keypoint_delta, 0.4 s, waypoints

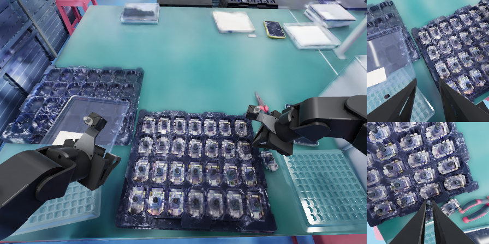R 221 437 225, -32 94 13, 38 0 93, 12. L -170 404 165, 26 81 52, 89 1 -46, 46. Camera 518, 2 83 56, 100 -3 0

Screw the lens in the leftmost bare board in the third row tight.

R489509510504500503497500492 L490500485501499503489500501
